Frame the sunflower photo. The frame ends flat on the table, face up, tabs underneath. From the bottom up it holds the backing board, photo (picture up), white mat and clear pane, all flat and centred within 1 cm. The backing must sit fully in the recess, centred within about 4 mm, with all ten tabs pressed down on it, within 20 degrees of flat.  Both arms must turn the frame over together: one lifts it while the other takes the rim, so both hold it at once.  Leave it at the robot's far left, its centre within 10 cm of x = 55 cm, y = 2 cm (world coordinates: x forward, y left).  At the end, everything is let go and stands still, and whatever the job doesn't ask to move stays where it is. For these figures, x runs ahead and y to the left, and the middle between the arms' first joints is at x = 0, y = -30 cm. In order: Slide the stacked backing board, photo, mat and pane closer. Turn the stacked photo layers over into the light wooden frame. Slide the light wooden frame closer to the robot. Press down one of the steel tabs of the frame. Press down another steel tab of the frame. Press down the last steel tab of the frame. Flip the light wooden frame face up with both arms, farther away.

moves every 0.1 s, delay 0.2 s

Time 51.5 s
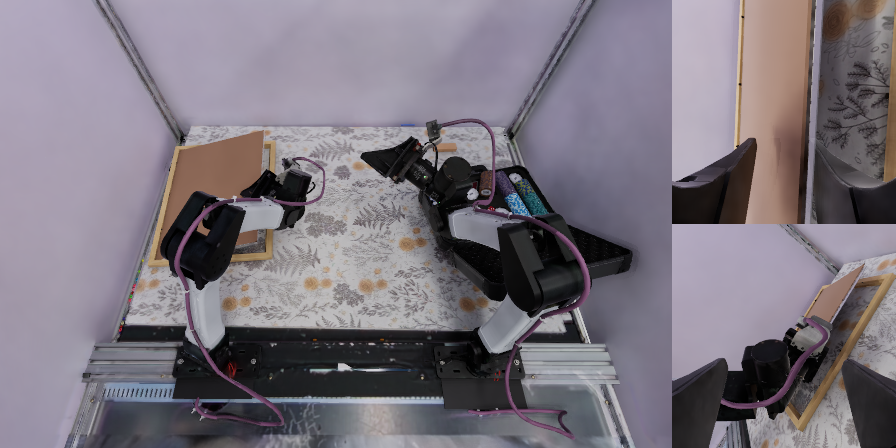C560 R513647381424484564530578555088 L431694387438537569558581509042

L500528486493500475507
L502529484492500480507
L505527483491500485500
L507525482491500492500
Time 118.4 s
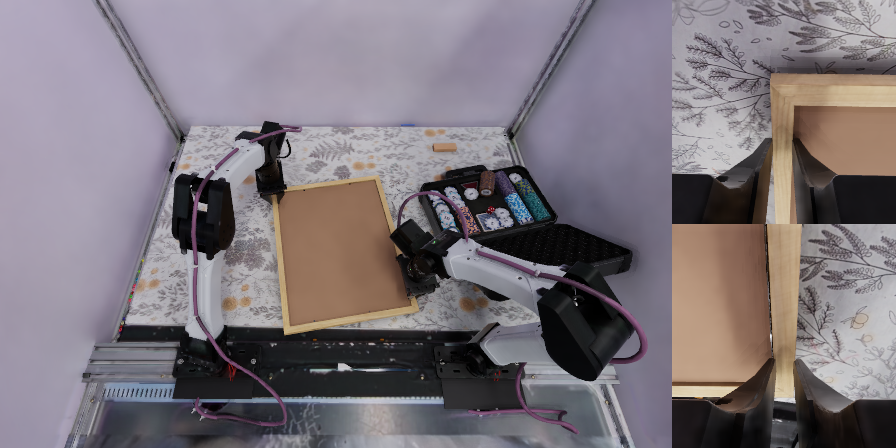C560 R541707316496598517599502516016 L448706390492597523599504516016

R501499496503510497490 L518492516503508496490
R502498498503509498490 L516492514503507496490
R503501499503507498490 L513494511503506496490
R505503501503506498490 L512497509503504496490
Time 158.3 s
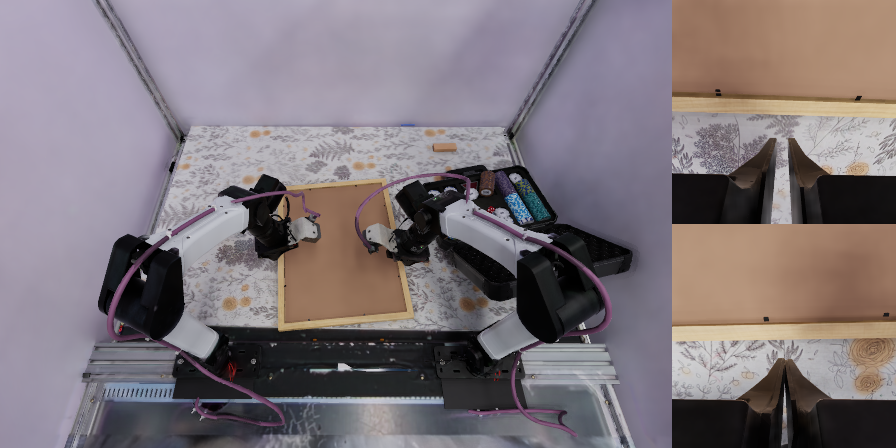C560 R537699333466594494494504600001 L456698337530596502514498401009

R493513494503496504500 L514502477502501492500
R494511495503496503500 L513501482502501493500
R495507495502497503500 L511504486501500494491
R496505496502497502500 L510504490501500495491
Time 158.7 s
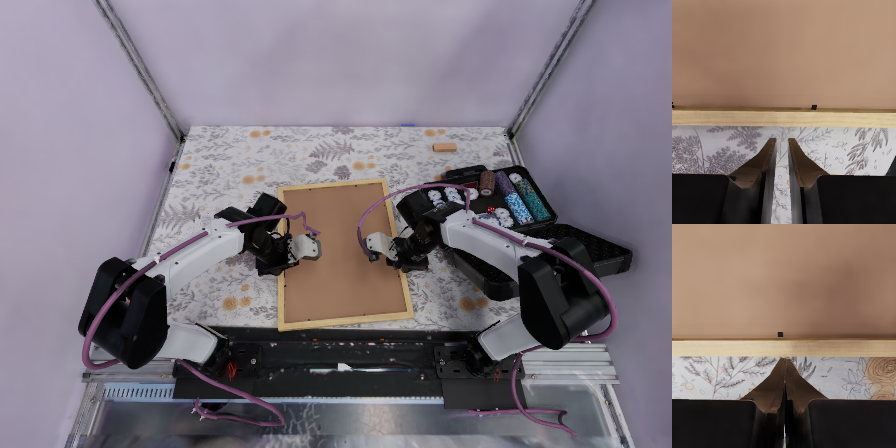C560 R536703331463593494492503600000 L458700328534594502512498401009

R497504495501498502500 L508506492501500495500
R498504495 L508506492501501495500
R498504494 L508505493501501495500
R499504494 L509504493502501495500
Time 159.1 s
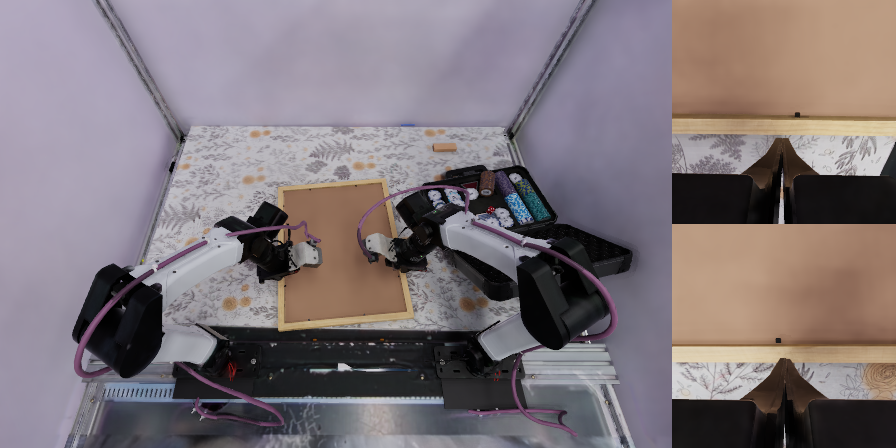C560 R535703331462592495492502600000 L459702325535593503512498401000

R499503495 L509504494501501495500
R498500498 L508502495501501496500
R498499500 L508499497501500496500
L507498498501500496500
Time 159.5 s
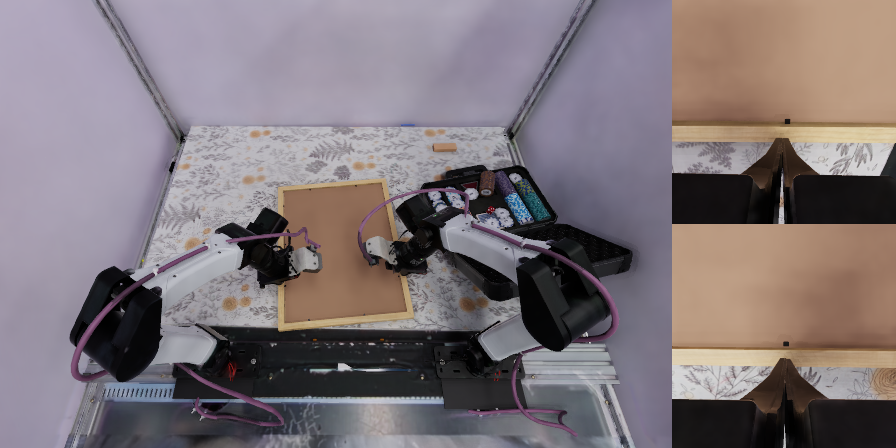C560 R535704329461592494491502600000 L459704323536593503511498401000

L506498497501501497500
L506498497501501497500
L506498497501501497500
L505498498500501497500
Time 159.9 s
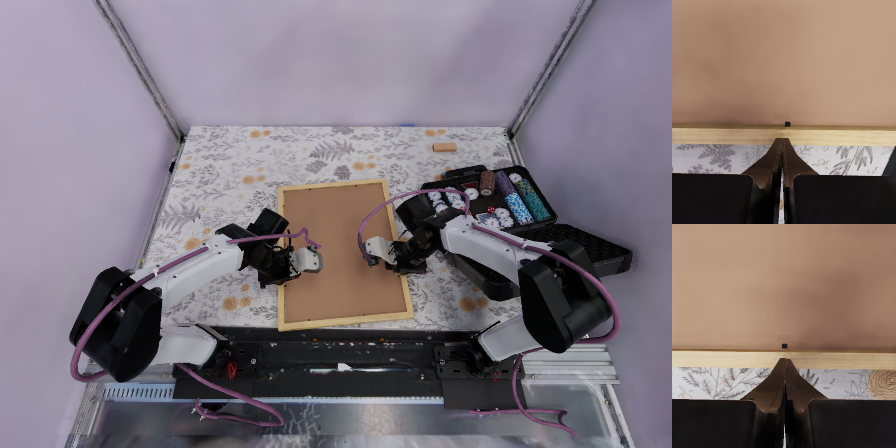C560 R535704329461592495490501599000 L460704323537593503511499401000

L503499499
L502500499
hold
hold
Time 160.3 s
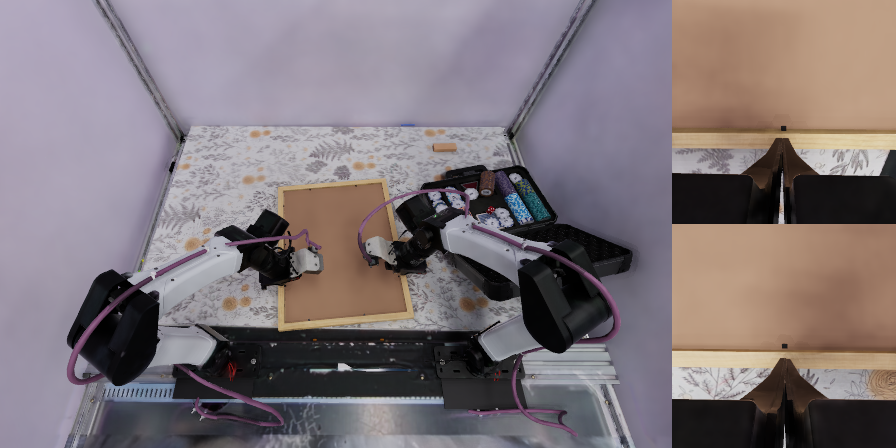C560 R535704329461592495490501599000 L461704323539592503510499401000

hold
hold
R499503500500501499514 L501504500500500500514
R497506500500502499505 L503507499500501500505
R497509500 L503509499500501500505
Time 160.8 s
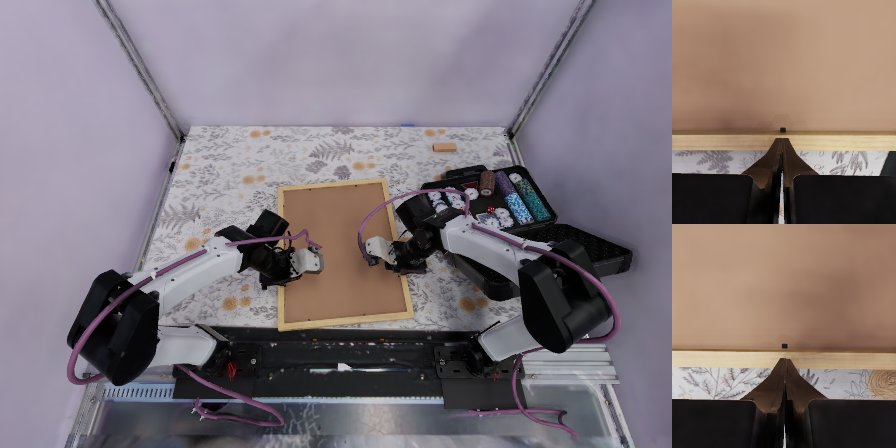C560 R535704329461592495490501599001 L462704323540592503510499401001

R498510501 L502509500
R500510503500503499500 L502509501
R501510503500503499505 L501510500
R505513499498503497505 L496511496498501503500
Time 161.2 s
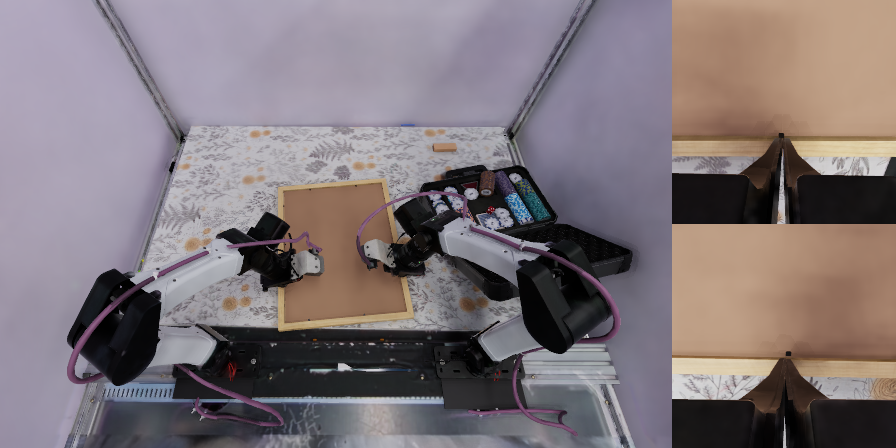C560 R534706329460592495489500599000 L462706322540591504510500400002

R509515495496503494505 L492514491496500505500
R510516494496503494505 L492514491496500506500
R512518492494503493505 L489516488494500507500
R515520489493503491505 L486518486493500508500
R516522487493503490505 L485520484493500509500
R517523487492503490505 L484521483492500509500
R519524485492503489505 L482522481491500510500
R521526483491503488505 L480524479491500511500
R522528482490503487505 L478525477490500512500
R523529481490503487505 L477526476489500513500
R523528481490503487505 L477526476489500513500
R522528481490503487505 L477525476490500513500
R522528481490503487505 L478524477490500512500
R522528481490503488505 L478524477490500512500
R522528481490503488505 L478524477490500512500
R522528481490503488505 L478524477490500512500
R522528481490503487505 L478524477490500512500
R522528481490503487505 L478524476490500512500
R517517485492503490505 L483513482492500509500
R513506489494502493505 L488502488495500506500
R508495493497501496505 L493492493497500504500
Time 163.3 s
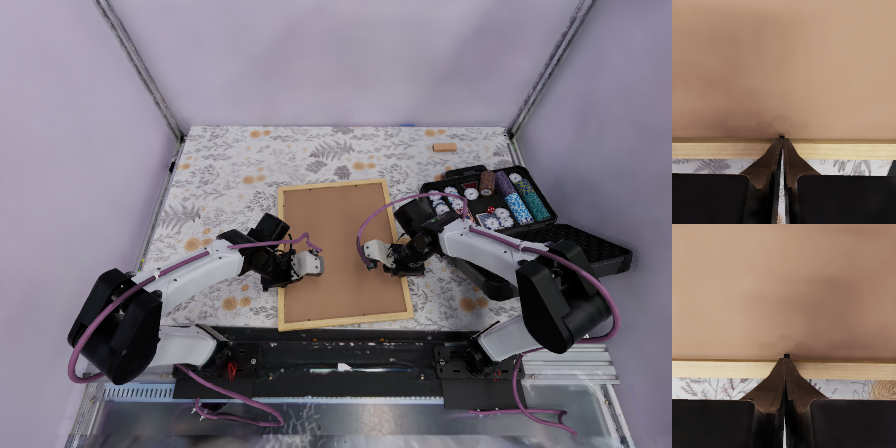C560 R534706329460591496489500599001 L462706323541591504510500400002

R504484498499501498505 L498484498498500501500
R507473487499513498519 L492476516499497501509
R507462482501524500519 L488469537501495499509
R506467486502523500514 L481467553502493499516
R507483490500518498500 L474473557500493501511
